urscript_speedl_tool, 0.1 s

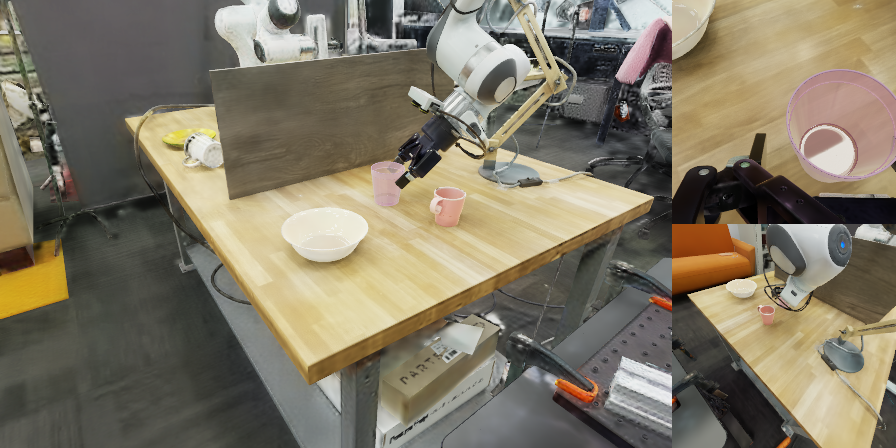R 121 361 866, -71 70 -7, -7 3 100, 87. Camera 421, -1 48 88, 100 2 0

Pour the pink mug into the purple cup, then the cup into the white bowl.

speedl(in_tool([0.006, -0.001, -0.003, 0.02, 0.00, 0.05]), a=5)
rq_move(13)
